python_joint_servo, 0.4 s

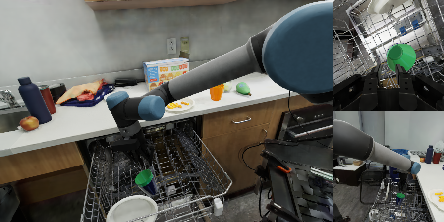R joints -185 -35 62 -105 -94 -108, 755 56 -111, -20 -5 -98, 95 24 -21, 28. Camera 444 457 366, 39 -80 -45, -91 -41 -7
arm.servo_j([-3.223, -0.613, 1.076, -1.837, -1.640, -1.890])
arm.gripper.move(0.028)

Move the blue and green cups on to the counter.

arm.servo_j([-3.223, -0.606, 1.077, -1.837, -1.636, -1.890])
